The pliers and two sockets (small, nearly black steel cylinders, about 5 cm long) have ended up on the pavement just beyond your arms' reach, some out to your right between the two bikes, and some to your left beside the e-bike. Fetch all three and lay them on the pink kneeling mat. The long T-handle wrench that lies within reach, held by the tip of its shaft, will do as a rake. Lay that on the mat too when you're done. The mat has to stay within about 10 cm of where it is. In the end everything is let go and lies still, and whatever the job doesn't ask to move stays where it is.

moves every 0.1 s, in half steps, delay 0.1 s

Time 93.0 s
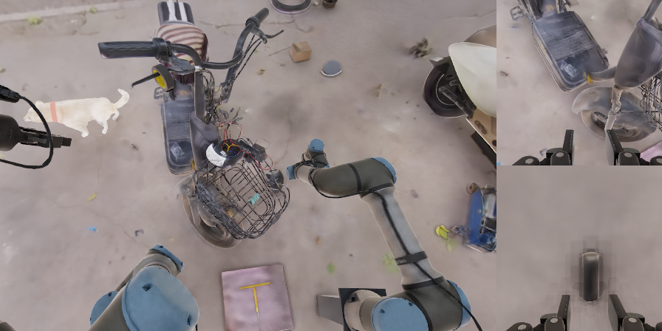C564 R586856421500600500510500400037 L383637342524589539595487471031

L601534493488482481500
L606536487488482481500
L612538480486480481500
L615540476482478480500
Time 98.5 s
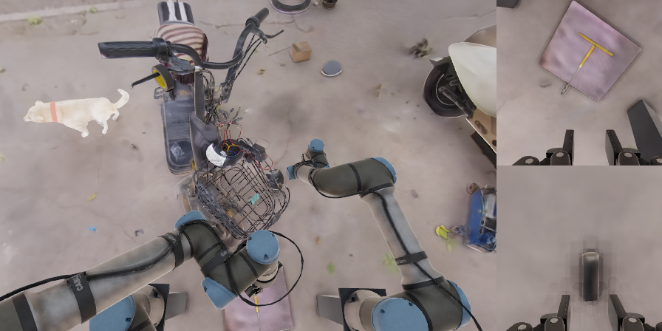C564 R586856421500600500510500400037 L513726257503597477577513563031

L601652428519526514500
L592662414519526514500
L579674396519528510500
L564682385519528508500
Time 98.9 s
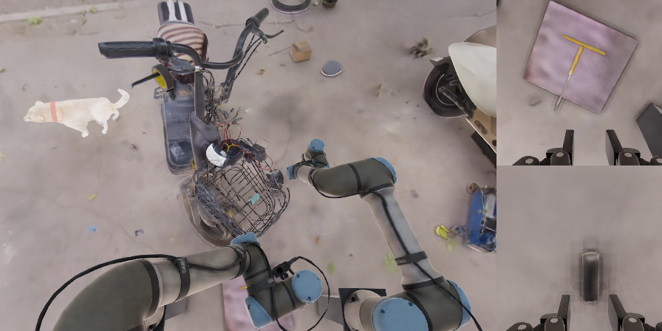C564 R586856421500600500510500400037 L531754244492599489585513551031

L543688375520526506500
L523692372520524506500
L503692370520524504500
L485688374520524502500
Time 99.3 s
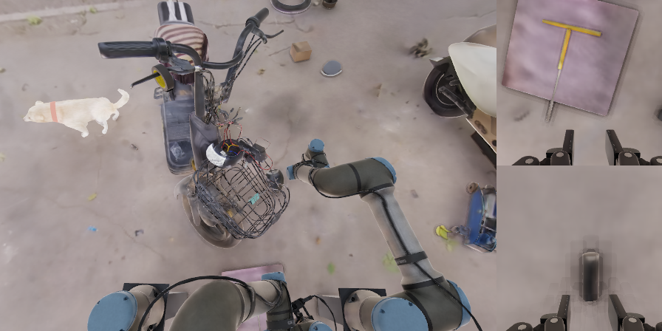C564 R586856421500600500510500400037 L539788221488599503592510537031

L466680381518522500500
L451672389516520497500
L440660401516520497500
L435646416514518495500
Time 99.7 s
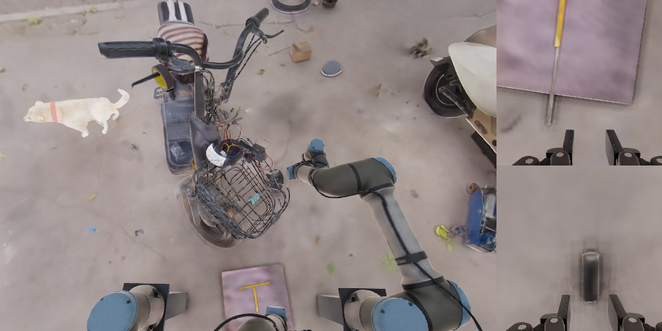C564 R586856421500600500510500400037 L532823198490598517597505523031

L432630430512516497500
L433614442510514497500
L438594454510512497500
L449576465508510497500
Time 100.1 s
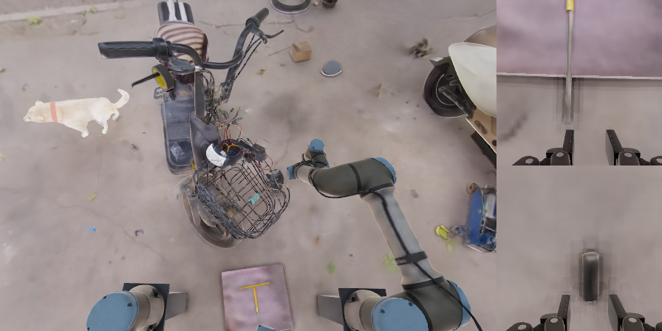C564 R586856421500600500510500400037 L520844187495597525599502514031

L460556478504506496500
L475536486
L486516495
L492506497
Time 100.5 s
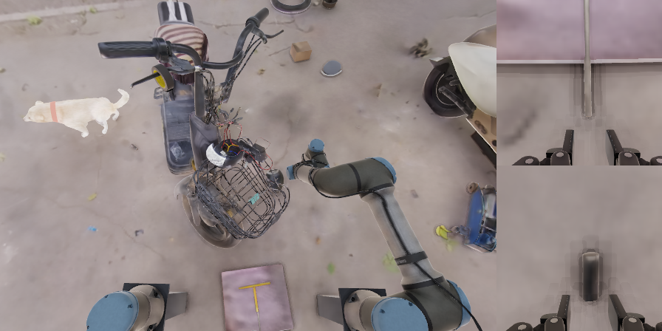C564 R586856421500600500510500400037 L516851184497596527599500512031

L496504500
L496504500
L496504500
hold
hold
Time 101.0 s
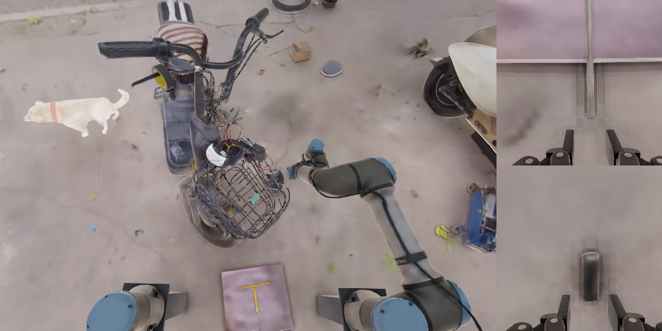C564 R586856421500600500510500400037 L515852184497596527599500512031

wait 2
L501506510
L500512520
L499516530
L498510522
L496512522
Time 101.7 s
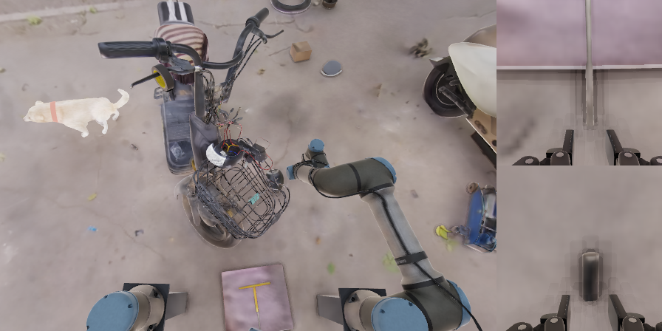C564 R586856421500600500510500400037 L515854187497596527599500512031

L498514524
L497520530
L497518530502502500500
L498518528
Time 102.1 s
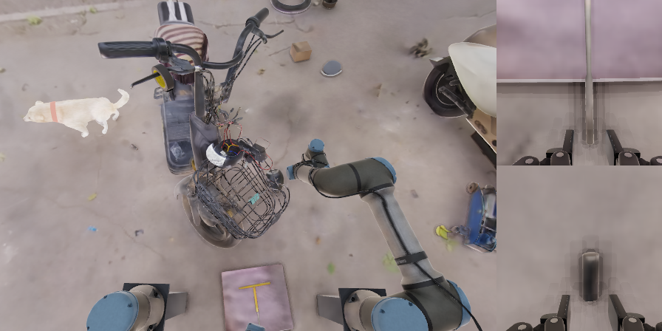C564 R586856421500600500510500400037 L515856191497596527599500512031

L498522522
L499528516
L499522510
L501512506
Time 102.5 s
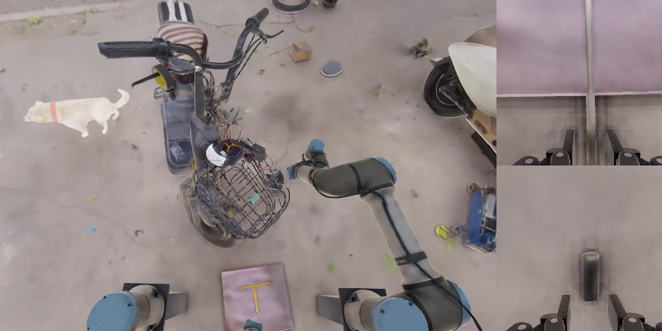C564 R586856421500600500510500400037 L514861195497596528599500511031

L502504502
L500504500
L500504500
L500504500500500502468
